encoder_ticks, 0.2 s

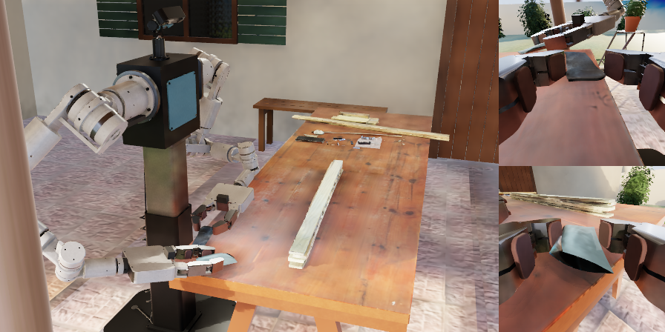R joints 53 -56 90 94 145 -45 51, 339 -315 36, 71 69 -15, 69 -72 -3, 55. L joints -67 -92 124 -114 -64 63 79, 224 -147 40, -2 -99 -14, -100 3 -4, 44. Camera 945 -1676 888, -32 88 -34, 94 34 0
2652,1406,3073,3122,3697,1532,2627,55,1280,999,3462,753,1325,2764,2952,44

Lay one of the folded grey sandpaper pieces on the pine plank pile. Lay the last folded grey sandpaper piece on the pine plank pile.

2652,1406,3073,3122,3697,1532,2628,54,1280,998,3461,753,1327,2765,2952,42
